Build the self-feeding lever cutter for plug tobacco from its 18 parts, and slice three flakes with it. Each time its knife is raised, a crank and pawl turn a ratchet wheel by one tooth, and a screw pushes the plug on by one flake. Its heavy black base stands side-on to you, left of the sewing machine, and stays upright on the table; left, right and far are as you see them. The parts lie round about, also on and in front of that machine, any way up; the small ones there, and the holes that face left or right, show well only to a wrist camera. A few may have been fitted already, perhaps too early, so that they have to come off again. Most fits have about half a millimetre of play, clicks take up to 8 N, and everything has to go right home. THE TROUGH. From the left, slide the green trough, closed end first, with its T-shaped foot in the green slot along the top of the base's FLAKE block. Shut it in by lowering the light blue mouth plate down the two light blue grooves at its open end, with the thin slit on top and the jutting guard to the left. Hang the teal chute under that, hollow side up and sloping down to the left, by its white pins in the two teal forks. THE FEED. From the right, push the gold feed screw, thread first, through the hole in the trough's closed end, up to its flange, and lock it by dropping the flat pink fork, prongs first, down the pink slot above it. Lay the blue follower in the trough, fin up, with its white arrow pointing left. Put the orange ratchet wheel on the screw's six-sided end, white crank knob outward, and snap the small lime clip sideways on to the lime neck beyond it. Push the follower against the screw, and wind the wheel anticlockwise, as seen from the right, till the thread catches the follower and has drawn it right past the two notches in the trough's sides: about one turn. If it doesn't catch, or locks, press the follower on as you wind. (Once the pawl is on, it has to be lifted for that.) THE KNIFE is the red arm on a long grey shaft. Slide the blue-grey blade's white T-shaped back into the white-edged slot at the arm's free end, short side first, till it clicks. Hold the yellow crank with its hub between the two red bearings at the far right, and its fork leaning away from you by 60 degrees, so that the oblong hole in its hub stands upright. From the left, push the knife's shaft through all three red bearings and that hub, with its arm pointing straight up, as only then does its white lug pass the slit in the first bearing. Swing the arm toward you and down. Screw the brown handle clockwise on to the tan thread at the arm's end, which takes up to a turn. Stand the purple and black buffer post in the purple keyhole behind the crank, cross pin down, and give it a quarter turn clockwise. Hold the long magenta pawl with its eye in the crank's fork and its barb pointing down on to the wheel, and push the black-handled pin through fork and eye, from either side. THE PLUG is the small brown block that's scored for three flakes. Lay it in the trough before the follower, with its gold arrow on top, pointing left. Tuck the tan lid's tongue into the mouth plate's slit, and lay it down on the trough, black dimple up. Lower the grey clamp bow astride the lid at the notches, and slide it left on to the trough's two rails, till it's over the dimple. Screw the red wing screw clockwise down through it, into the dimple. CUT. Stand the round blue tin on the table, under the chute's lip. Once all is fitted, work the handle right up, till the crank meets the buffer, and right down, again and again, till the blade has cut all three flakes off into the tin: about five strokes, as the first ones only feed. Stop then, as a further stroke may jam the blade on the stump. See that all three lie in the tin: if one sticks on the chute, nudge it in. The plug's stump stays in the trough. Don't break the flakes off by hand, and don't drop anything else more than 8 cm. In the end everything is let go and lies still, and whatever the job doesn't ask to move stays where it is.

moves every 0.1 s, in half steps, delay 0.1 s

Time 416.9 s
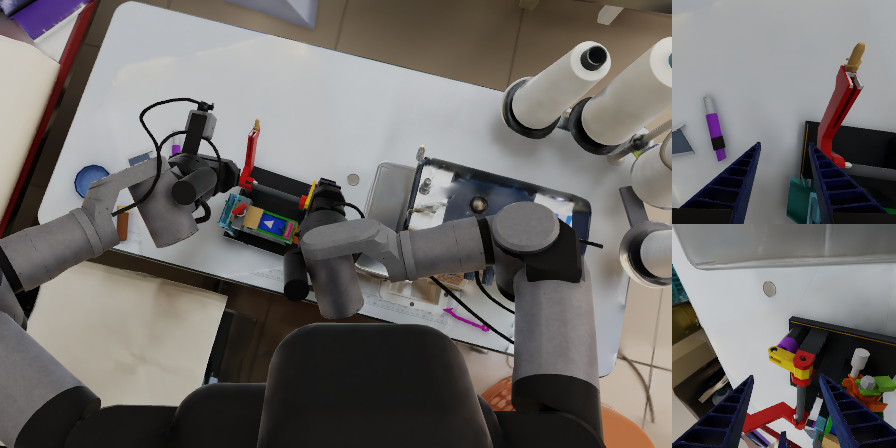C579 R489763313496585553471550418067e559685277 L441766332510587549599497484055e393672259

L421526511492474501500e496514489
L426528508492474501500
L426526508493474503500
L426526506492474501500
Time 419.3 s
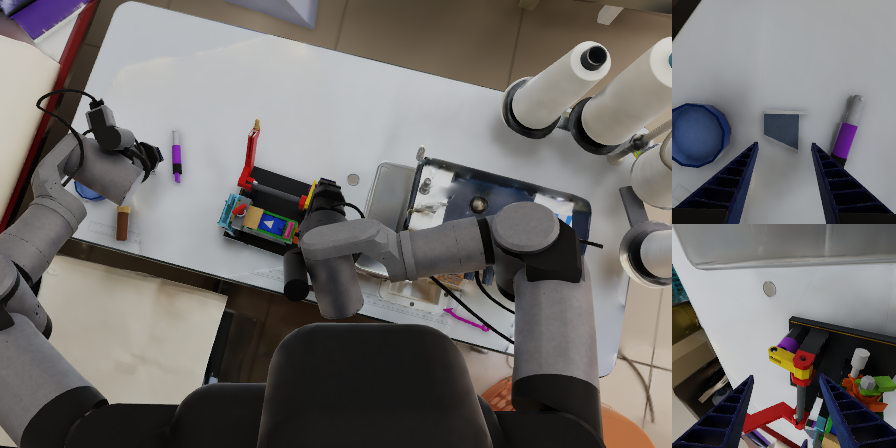C579 R489763313496585553471550418067e559685277 L399781335487593534593499538056e396679259

L489498498
L489498498
L491498498
L496500499
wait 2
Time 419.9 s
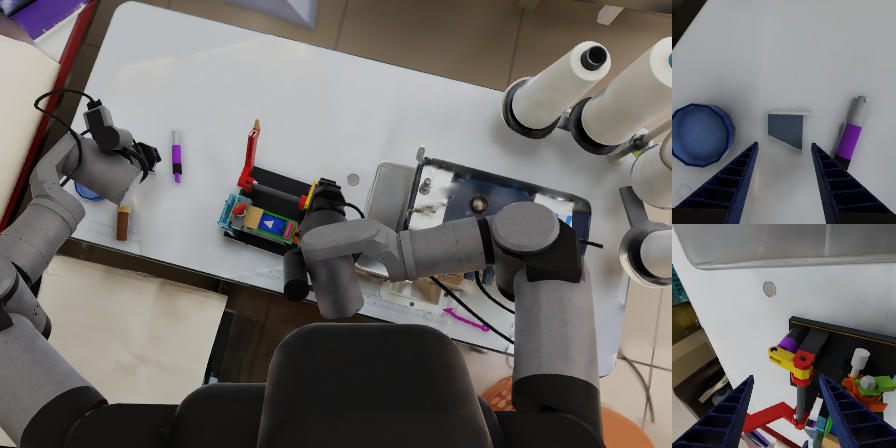C579 R489763313496585553471550418067e559685277 L398781335486593534593500538056e396680259

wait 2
L499514504
L498524509498502498500
L499522508
L496514511
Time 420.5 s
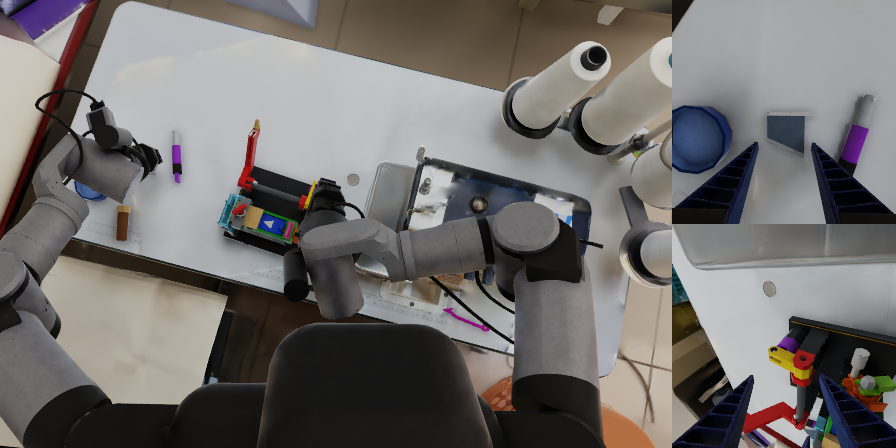C579 R489763313496585553471550418067e559685277 L398785335487594533593500537056e398681260

L500512510
L501510508
L501506506
L503504506
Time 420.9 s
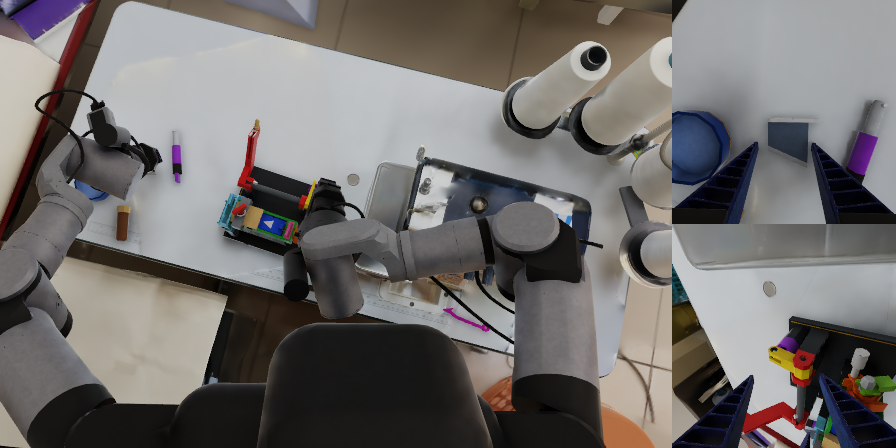C579 R489763313496585553471550418067e559685277 L397787336487594532593500537056e400684261

L503506506
L501508508
L501508508
L501504508
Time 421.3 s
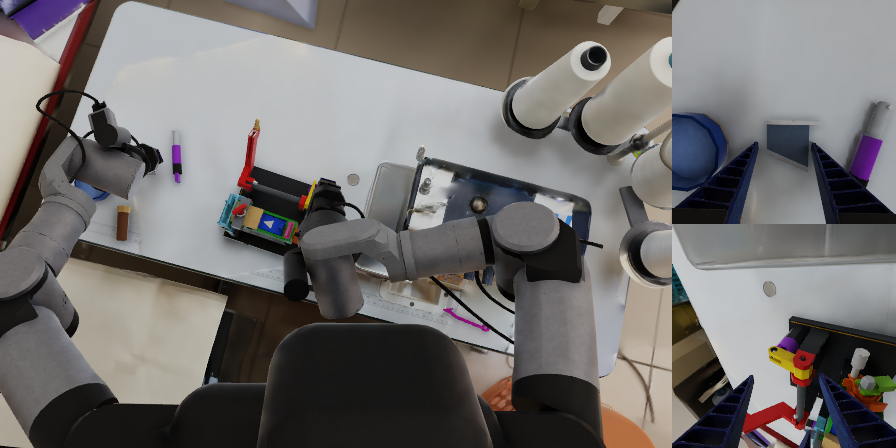C579 R489763313496585553471550418067e559685277 L397789336487594532593500537056e402685262

L503502506500500500460
L505500503500500498460
L506500501500500498460
L504500501500500500460
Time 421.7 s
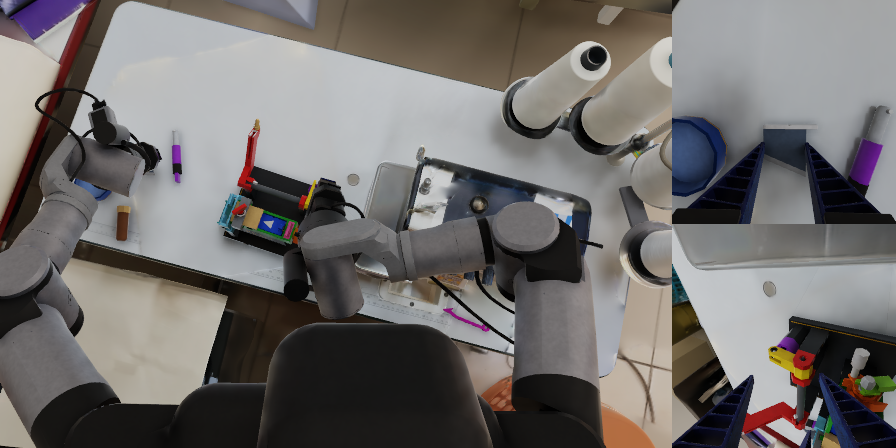C579 R489763313496585553471550418067e559685277 L397789337487594532593500537042e403685262

L502500502500500500460
L502500500500500500460
hold
hold
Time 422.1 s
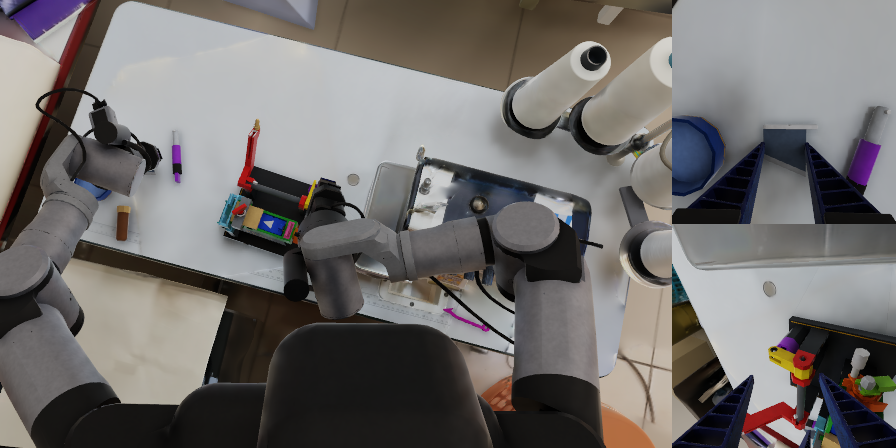C579 R489763313496585553471550418067e559685277 L397789337487594533593500537042e403685262

hold
hold
R498496500500498498500e498500500
R496488499497496496500e496500501
R492476499493492493500e496500501
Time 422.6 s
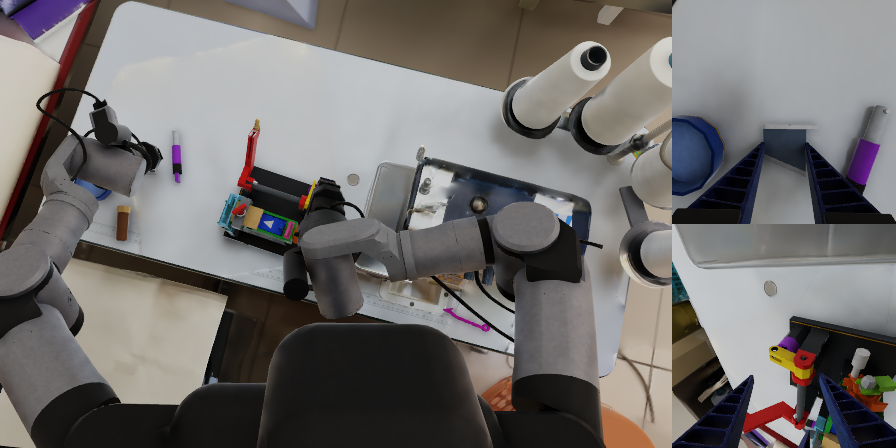C579 R489762313497585553473550418067e559685277 L397789337487594533593500537042e403685262

R487466496490488492500e494500501
R485460495488484492500e494502499
R484454491486478490500e494502499
R483448487484476491500e494502499
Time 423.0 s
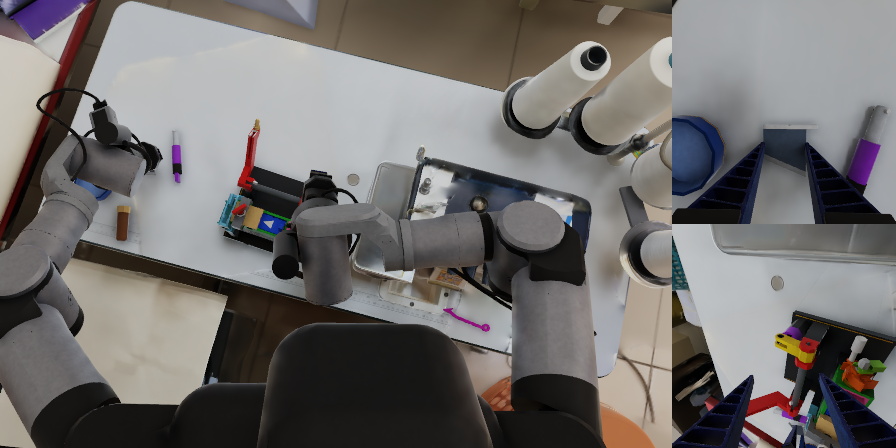C579 R487754312497589545488544411067e558685278 L397789337487594533593500537042e403685262

R483446485483474495500e494500499
R485448483483472497500e498500500
R489452484486472499500e498502500
R491458483486476501500e498502498
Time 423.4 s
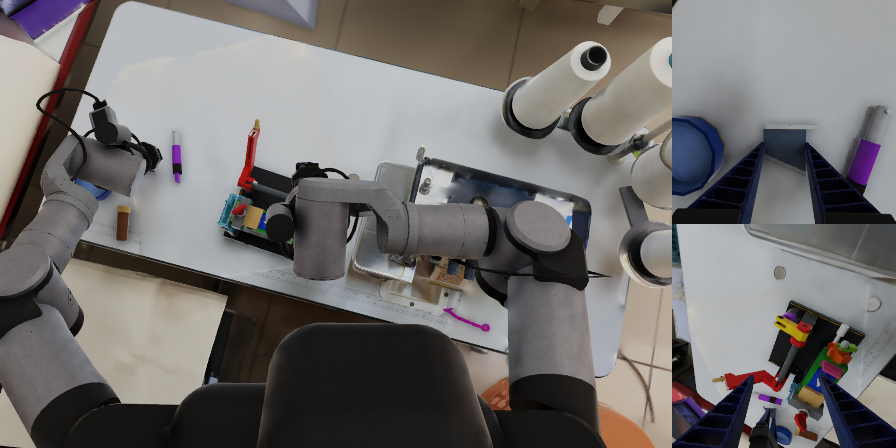C579 R485745309494594535507535407067e558684278 L397789337487594533593500537042e403685262

R494468487490482500500e498502498
R494480491494488501500e498502498
R497492494e500502500
hold
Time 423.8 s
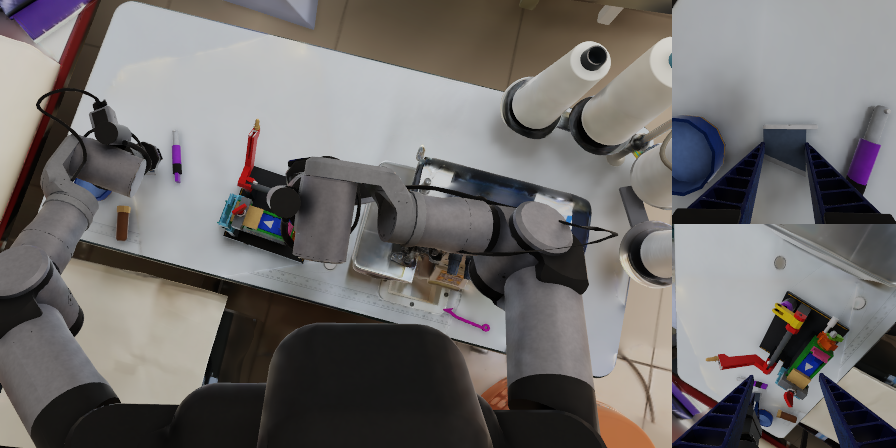C579 R483739307489595528518530406067e557685278 L397789337487594533593500537042e403685262

hold
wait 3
R503498493498496500500e504498501
R509488484492486499500e515490503
R518474474488472500500e526480507
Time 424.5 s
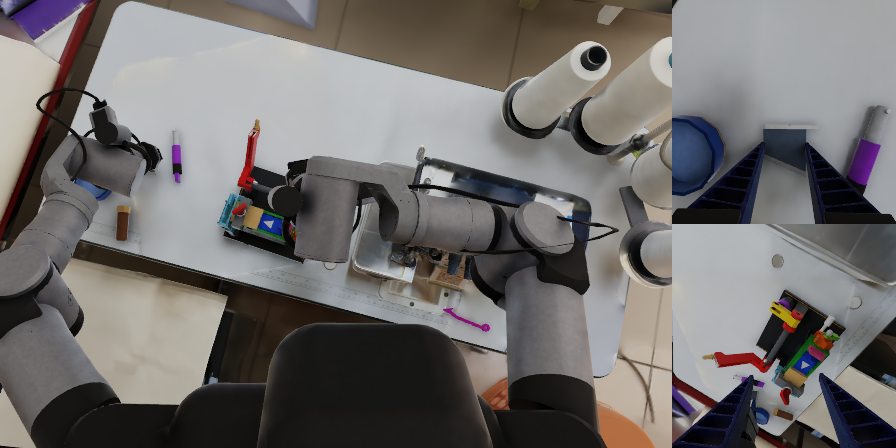C579 R484738305488596524523526406067e559683278 L397789337487594533593500537042e403685262

R522456465486462503500e536472510
R525444457485456507500e542468508
R524438455485454509500e542464508
R523440459489456508500e538466505
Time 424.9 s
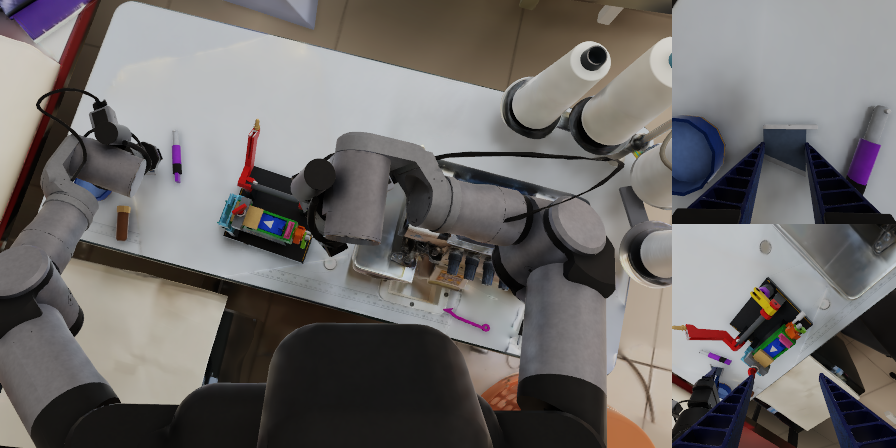C579 R490728295480598506551516416067e566679279 L397789337487594533593500537042e403685262

R518448466494464509500e529472505
R512466479497480507500e521482502
R503484495498494502500e508492501
R498494500
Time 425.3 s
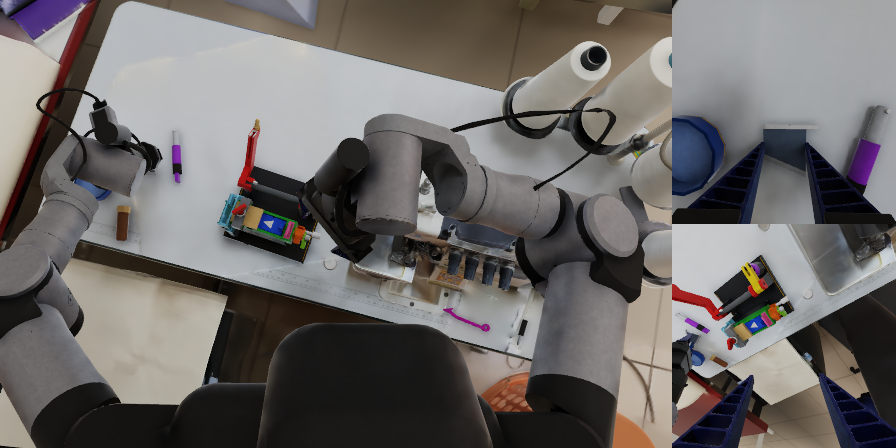C579 R492721290475597499564516425067e571674280 L397789337487594533593500537042e403685262

hold
hold
hold
L511480496504506497490
L523460494507512497490
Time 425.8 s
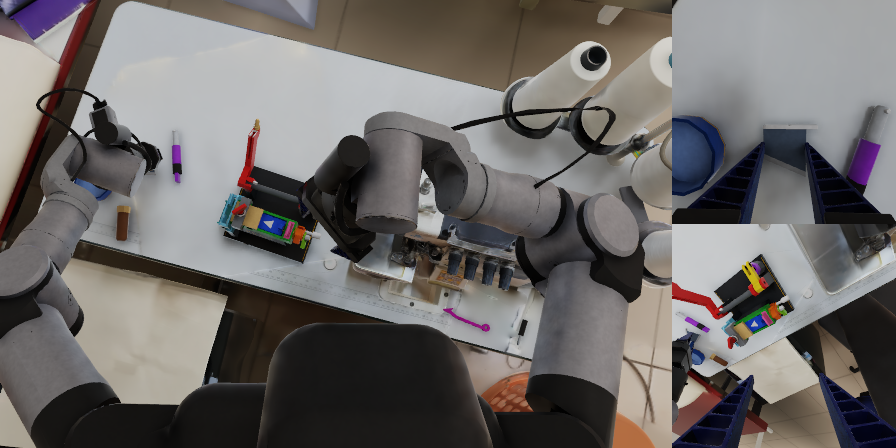C579 R492721290475597499564516425067e571674280 L398788337488593534593499536042e400683260

L546454483515524495490
L569458477521532492490
L575462464523534492490
L573460464525532493490
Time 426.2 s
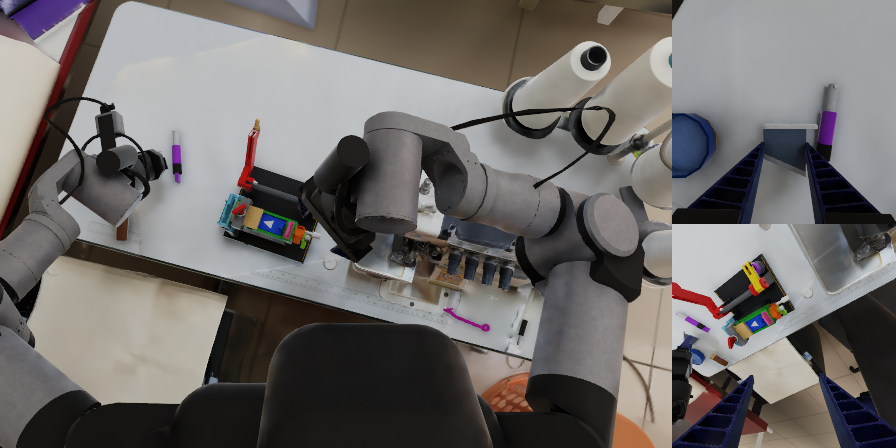C579 R492721290475597499564516425067e571674280 L407778333498588548598492518042e389677251

L574456462523532494490
L574454462523530492490
L572450460525530493490
L571450456525530493490
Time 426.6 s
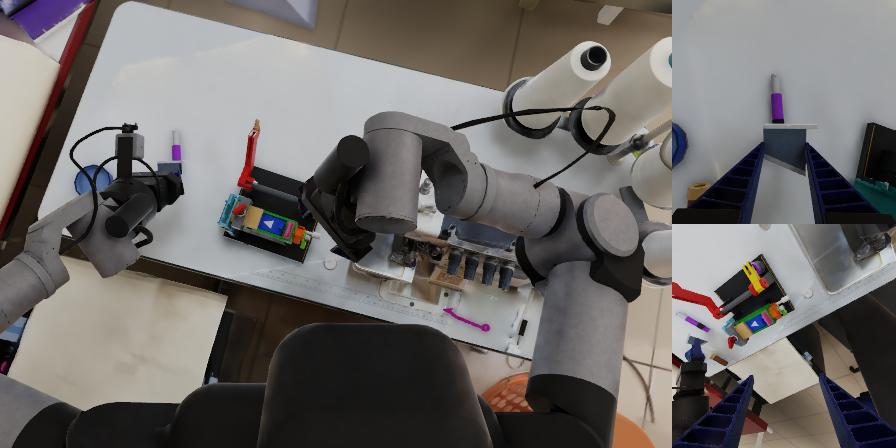C579 R492721290475597499564516425067e571674280 L421768326513577562599489494042e382673240

L573448456523530494490
L571446456523530494490
L571444454525530493490e488506433
L569446453526530495490e491510432
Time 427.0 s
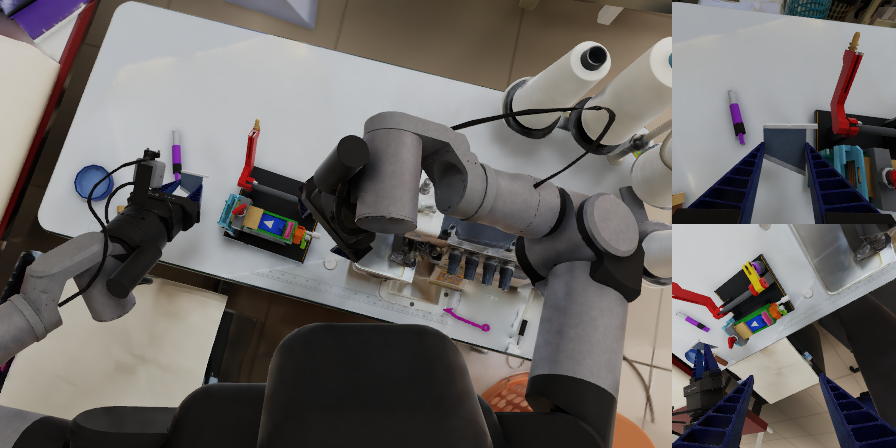C579 R492721290475597499564516425067e571674280 L435757317530564570595489469042e378673228

L570446452523528494490
L574446452523528494490
L572458458522524496490
L567470465520520496490
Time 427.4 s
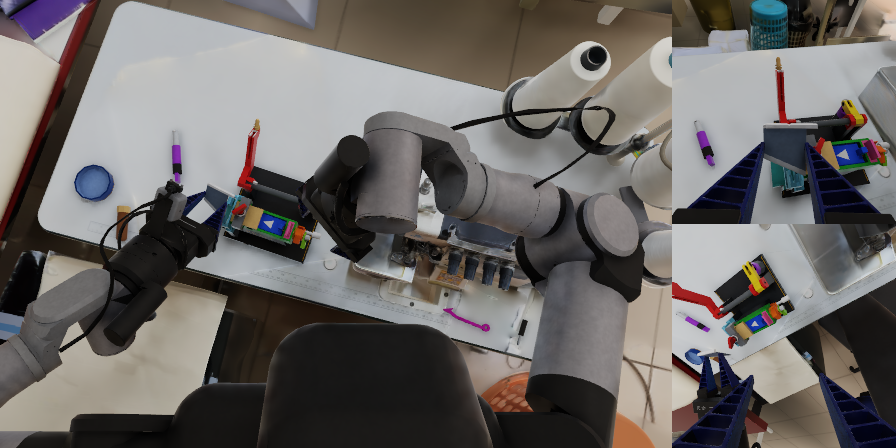C579 R492721290475597499564516425067e571674280 L449747308546551573586494450042e378676217

L564474470519518494490
L562476470517518495490
L562476470518518497490
L564476470520518496490
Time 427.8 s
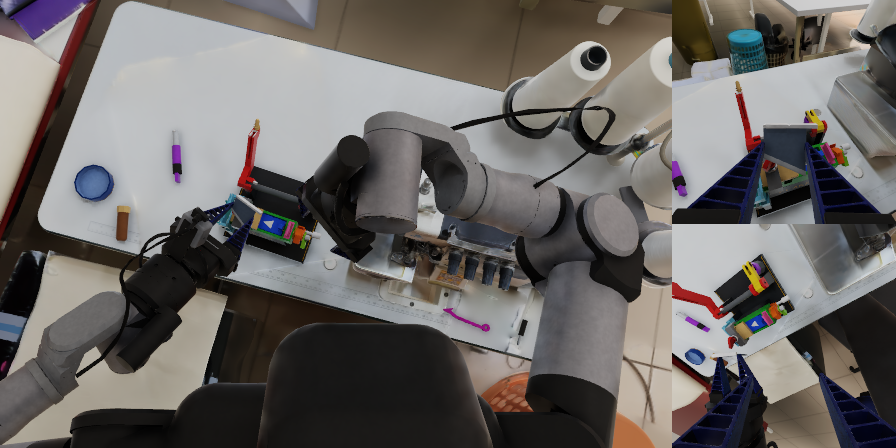C579 R492721290475597499564516425067e571674280 L462742302557540572578500438042e381682209

L565476468519516494490e527540460
L563476468519516494490
L558476471518514497490
L537486481512508498490
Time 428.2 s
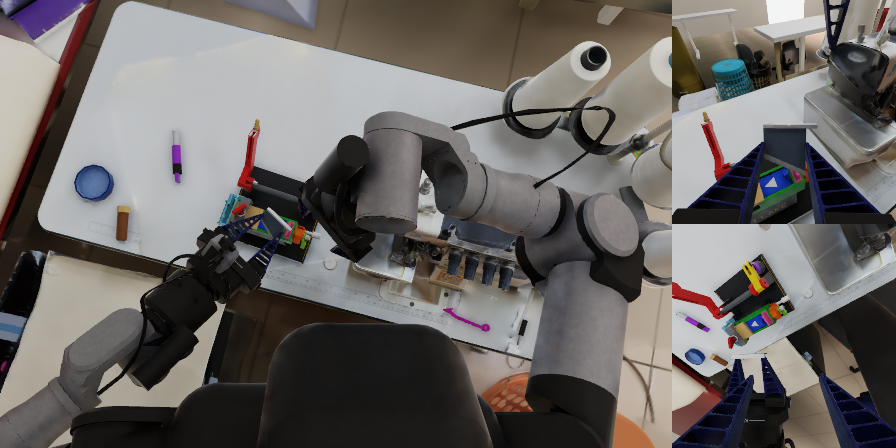C579 R492721290475597499564516425067e571674280 L475737296566528570571508430042e386689203

L533488482509508496490
L531488482510508498490
L527490483508508499490
L526490485508506499490
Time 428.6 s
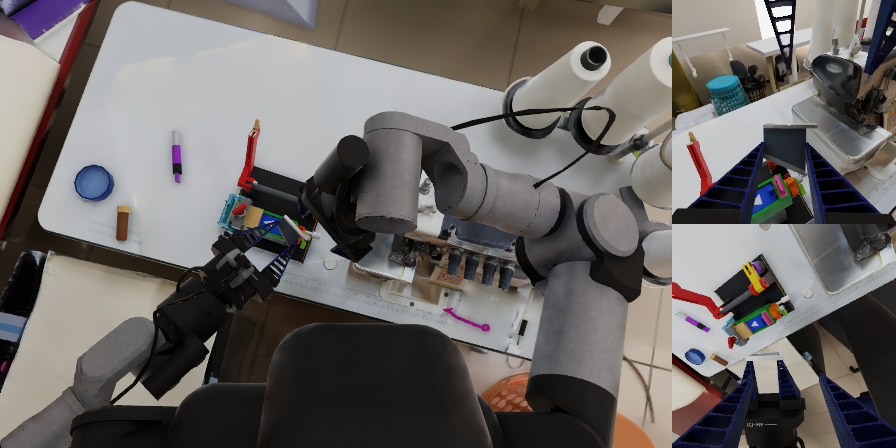C579 R492721290475597499564516425067e571674280 L481735292570523568567512427042e389693200

L520492488506506499490
L519494490504504497490
L515494493504504499490
L513496494
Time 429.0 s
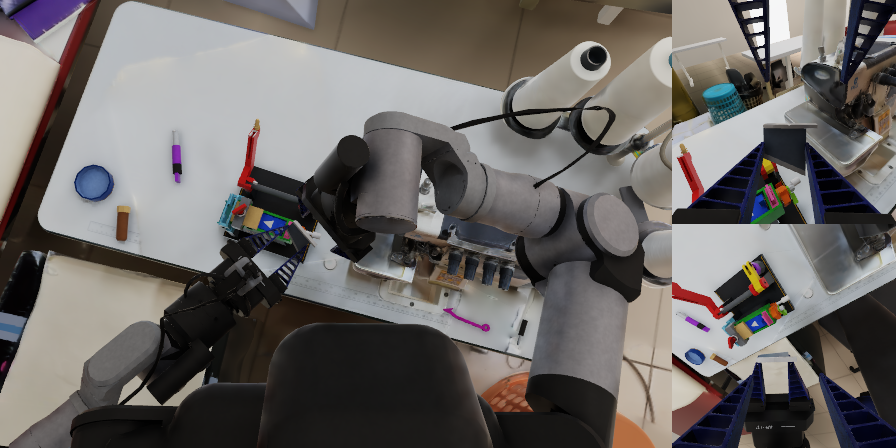C579 R492721290475597499564516425067e571674280 L484733291572520567565514426042e391694198

L511496494504504499490
L509494496
L507496497504502499490
L507498495
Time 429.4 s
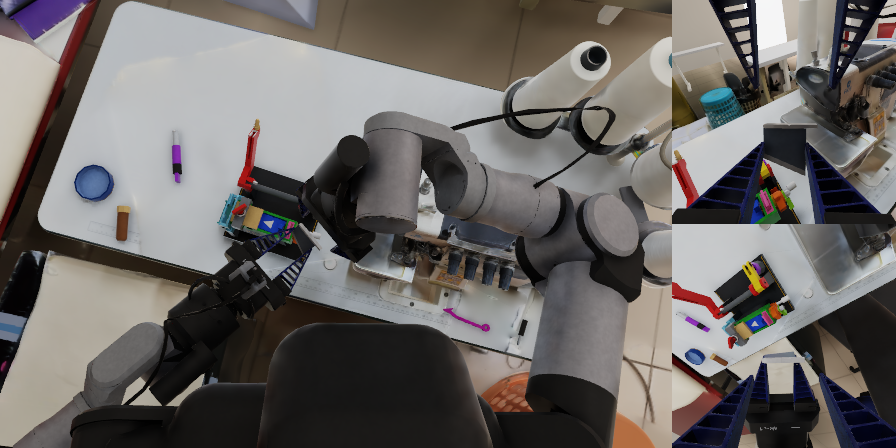C579 R492721290475597499564516425067e571674280 L486733290573518566564516425042e391695198

L506498497
hold
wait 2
R498508500
R496516499
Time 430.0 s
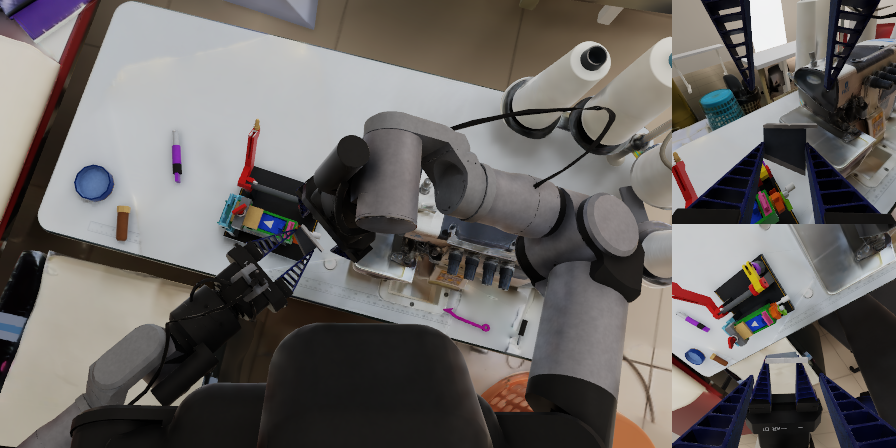C579 R492721290475597499564516425067e571674280 L486733289573518566564516425042e392695197

R493520497e507484503
R495518497e509478504
R500514502
R498514500502500498500
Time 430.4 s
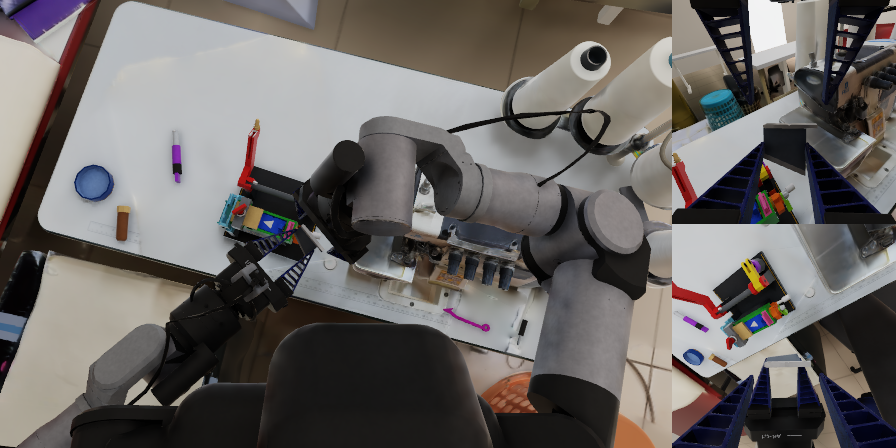C579 R491724290475597499565516425067e572672280 L487732289573518566564516425042e392695198

R498512500
R496512499
R496510499e505488503
R498512498e507486503
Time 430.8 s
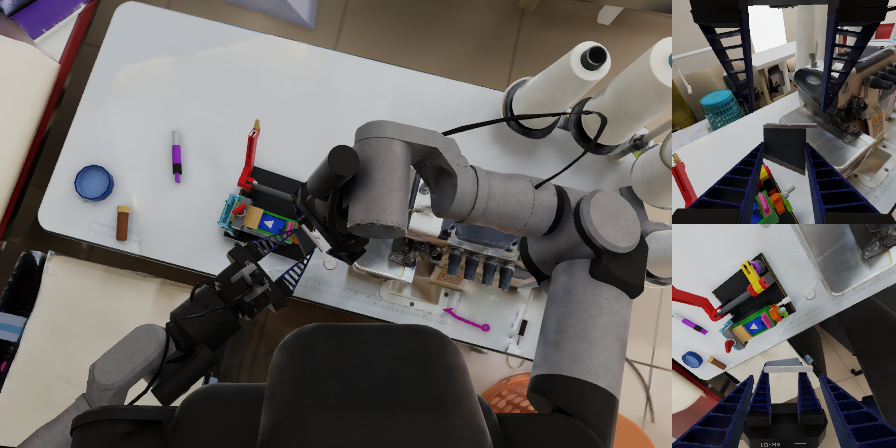C579 R490726289476597499565516425067e571672281 L487732289573518566564516425042e392695198

R502510502
R500508500
R500508502
R500506502
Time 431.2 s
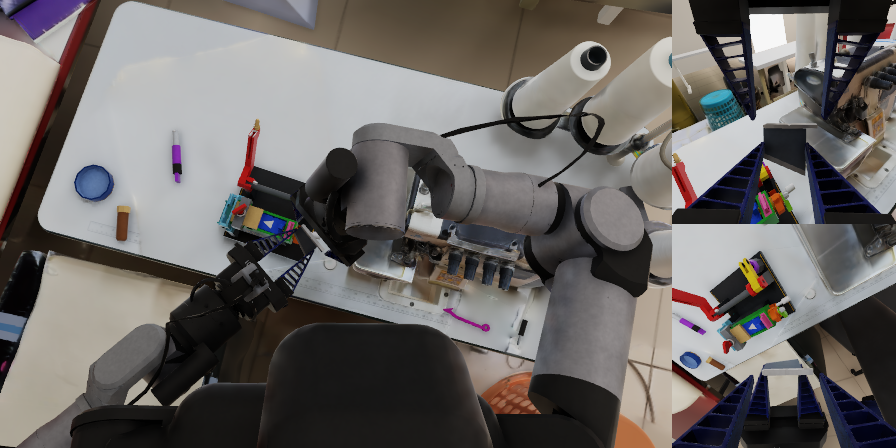C579 R490727290476597500564516425067e571671281 L487732289573518566564516425042e392695198

R498508500
R498508498
R500510498
R500510498
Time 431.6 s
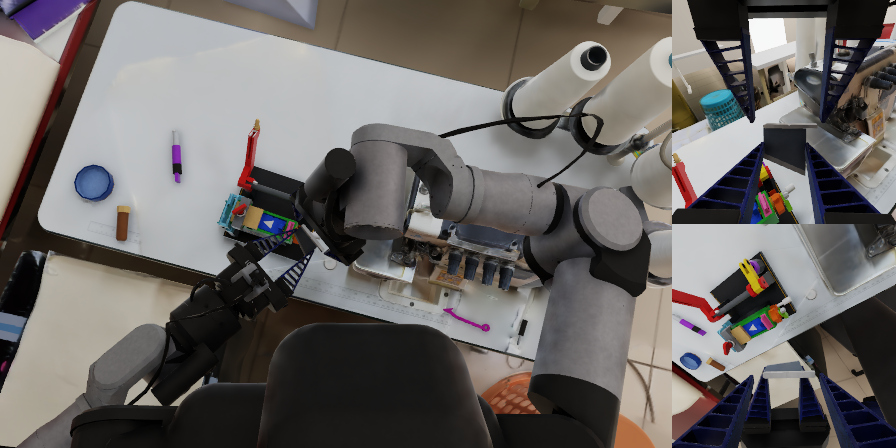C579 R489728290476597500564516425067e571671281 L487732289573518566564516425042e392695198

R498510498
R498508498
R498508498
R500510498
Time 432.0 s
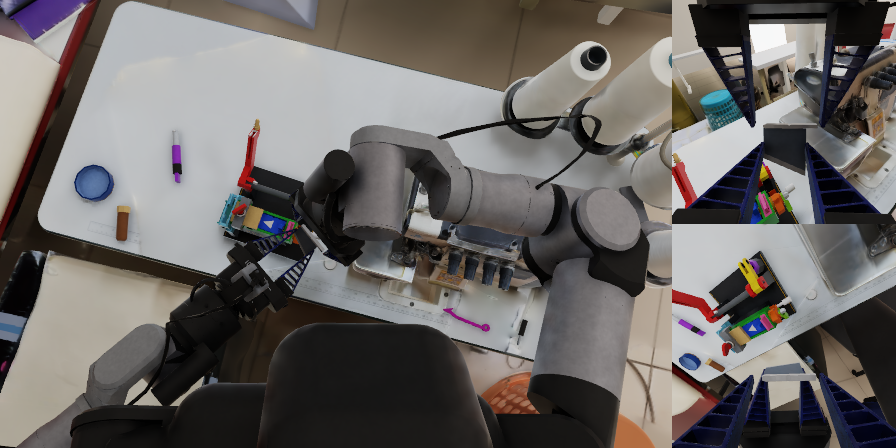C579 R489729290476597500564516425067e571672281 L487732289573518566564516425042e392695198

R500508498
R500506500500500500460
R500504500500500500460
R500502500500500500460
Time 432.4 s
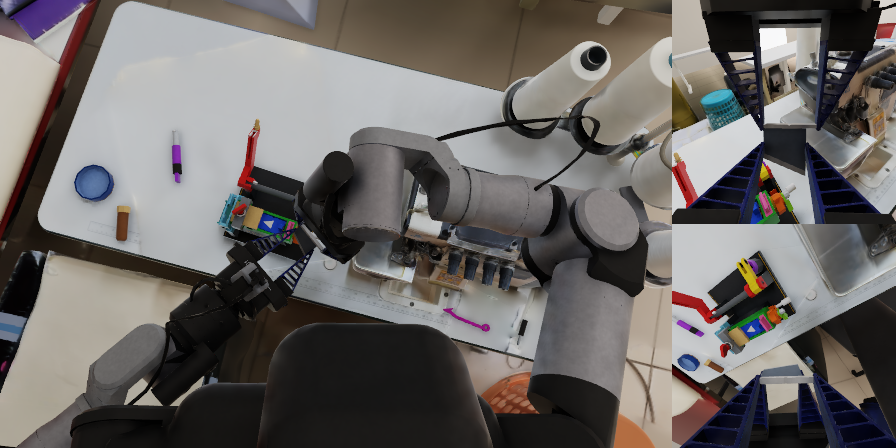C579 R489730290476597500564516425053e571672281 L486733289573518566564516425042e392695198

R500502500500500500460
R500502500500500500460
R498502500500500500460
hold
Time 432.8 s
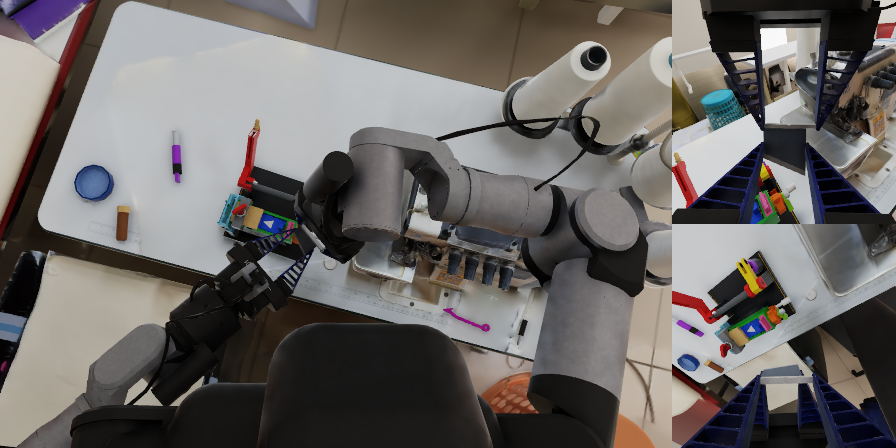C579 R489730290476597500564516425053e571672281 L486733289573518566564516425042e392695198

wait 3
L502498498500502498514
L502498498500502498511
L502498500500500500509
L494504503
L494504503
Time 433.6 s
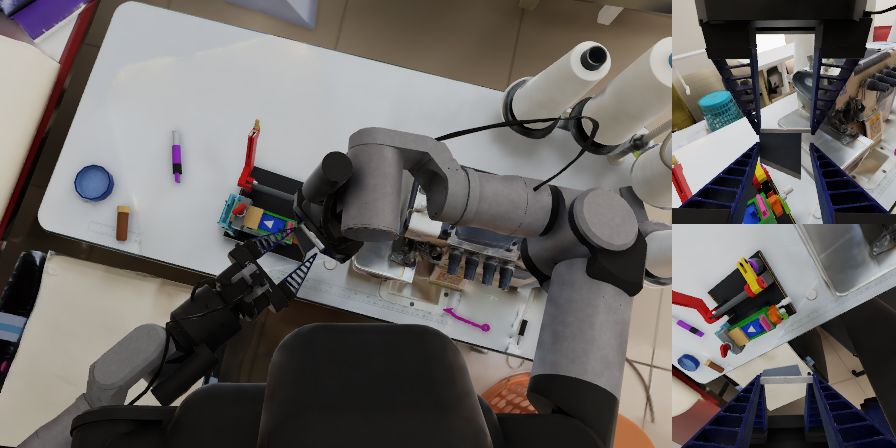C579 R489731290476597500564516425053e571672281 L487732289574517565563516424052e392695197

L496504503
L489502494
L481498487
L479496484
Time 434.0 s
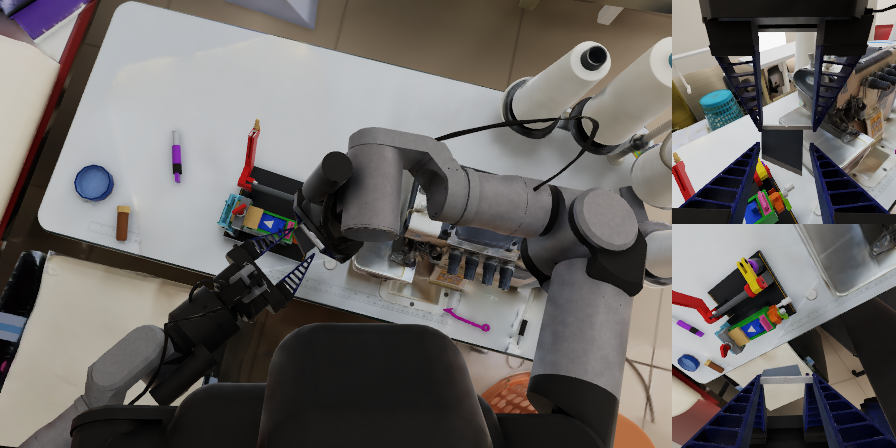C579 R489731290476597500564516425053e571672281 L485732288573518565564516424052e392694196

L481494485
L488496488
L490496490
L488496490
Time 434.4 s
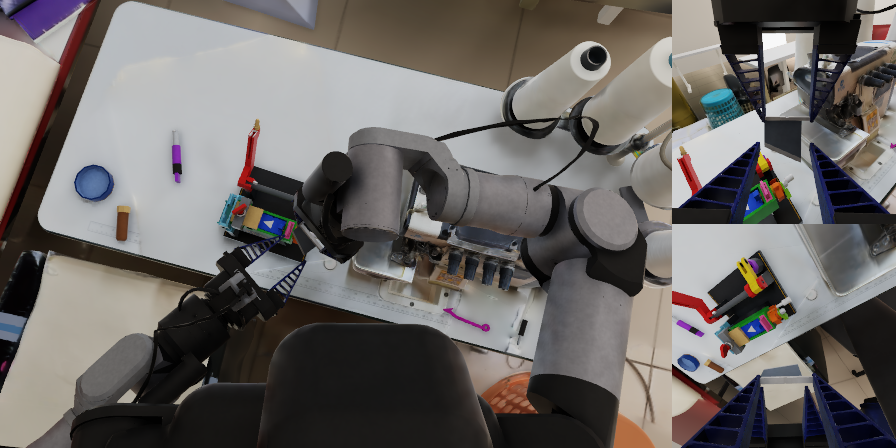C579 R489731290476597500564516425053e571672281 L482731285573518565564516424052e391692191

L488496490
L488496490
L490496490
L490498492
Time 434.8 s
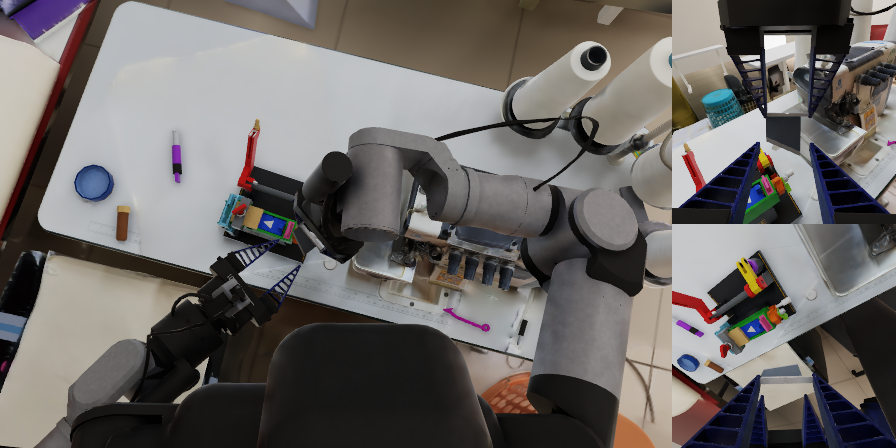C579 R489731290476597500564516425053e571672281 L480731283573518565563516424052e392690188

L491498494
L493498495
L495498495
R502500500492514501490 L497498496500500500462
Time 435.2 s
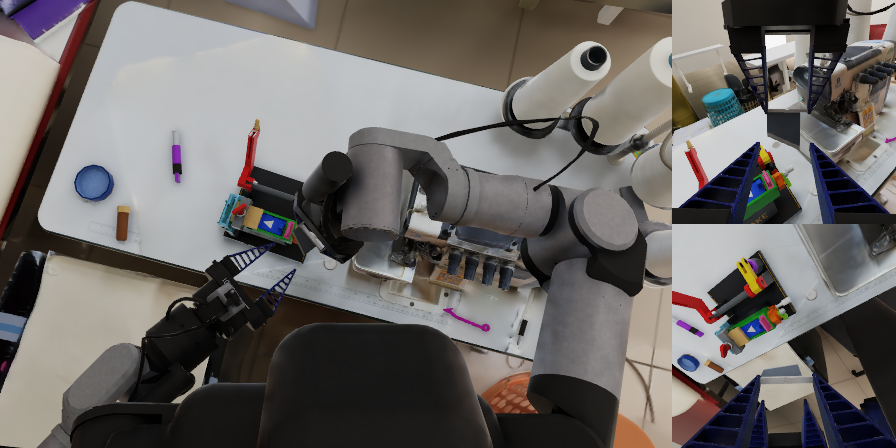C579 R489731290476597500564516425053e571673280 L479730282574518565563516424052e392688186

R502500498486528501490 L498498500500500500462
R502502500482534501490 L500498500500500500475
R502502498482534501490 L500498500500500498493
R502502500482536499490 L502500500513500495500
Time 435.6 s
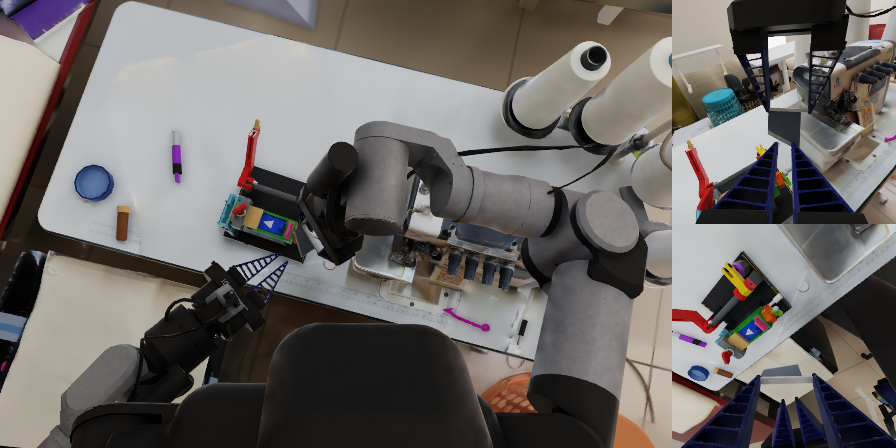C579 R489731289475597494546506411053e572674280 L479730282574518565563516424015e394689184

R502500500482534499490 L502502500528498495500
R500500500490520500490 L498508500516496497500
R500502500490518500490 L498506500516498497500
R502502500486528501490 L502502498526500495500
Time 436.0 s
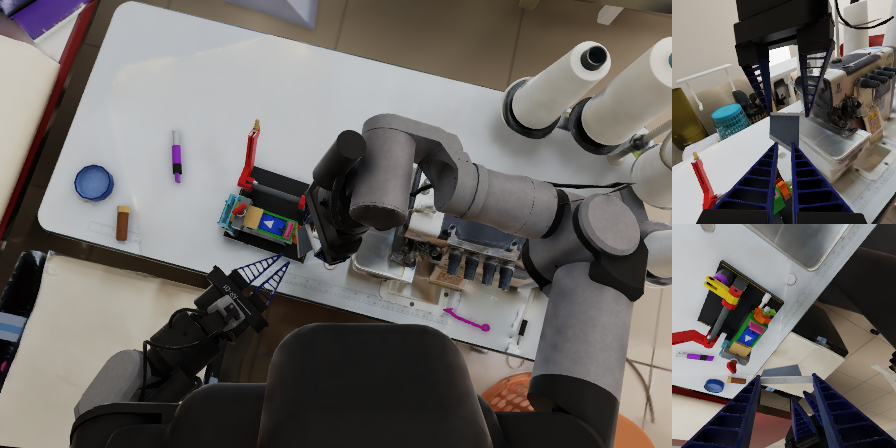C579 R489730289473596489529497404053e572675279 L480729281574504567564526428015e404696179

R502502500490520500490 L498508498515498495500
R500500500488520500490 L496508501515498495500
R498500500484528501490 L502502500526498495500
R500502500490520500490 L500504502518498497500
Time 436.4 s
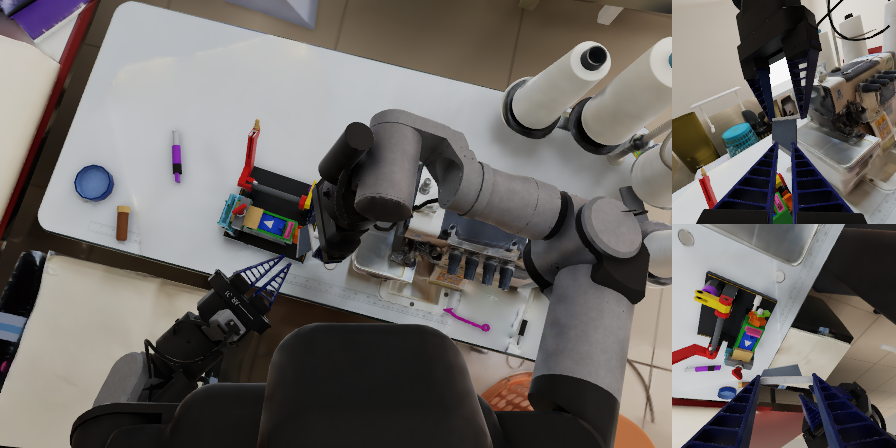C579 R489730288471594484511487401053e573676278 L480730281574491567565536433015e413701177

R500502500490520500490 L500504500518498497500
R498500500484528501490 L500502500526500495500
R500500500488520500490 L500504502517500495500
R500500502490520500490 L500504502517498495500
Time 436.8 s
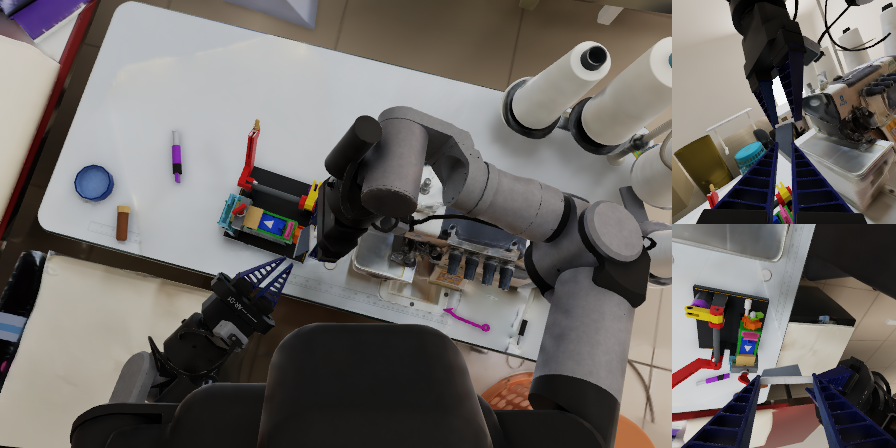C579 R489730288469593481497479402053e574678278 L480731281573480565566543439015e421707179

R498500500486528499490 L502502500526498495500
R500502500488520500490 L500504502518500497500e507518525
R500500502488522500490 L498504502e490504514
R498500502484530499490
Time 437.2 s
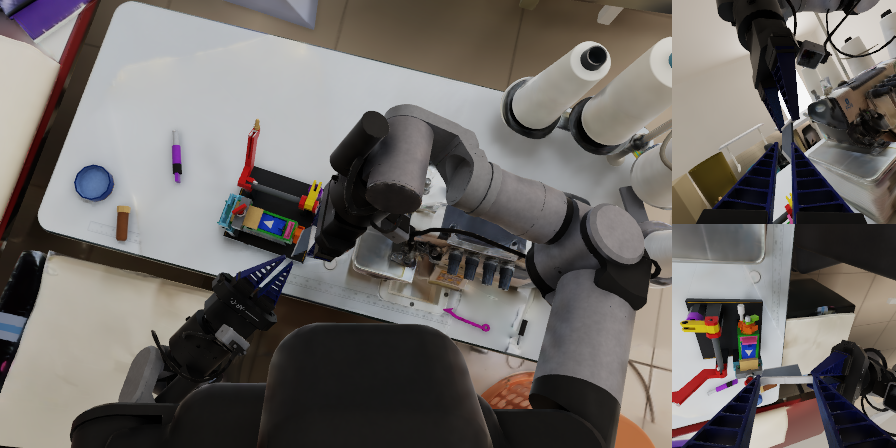C579 R489730288466591478481470407053e575679277 L480731281572471563568548445015e423710182

R498500500482532499490
R498500500480534500490
R500500502488520500490
R500502502498506500490
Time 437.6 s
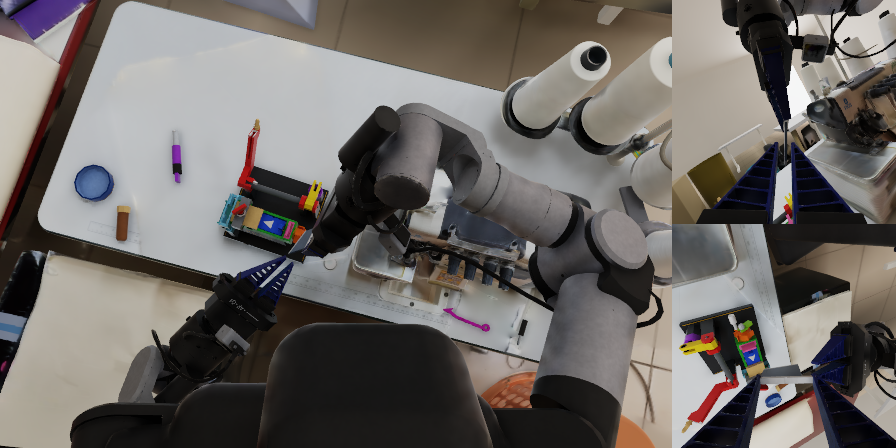C579 R489730288462589474463460416053e577680276 L481731280572471562568548444015e423710183

hold
hold
hold
hold
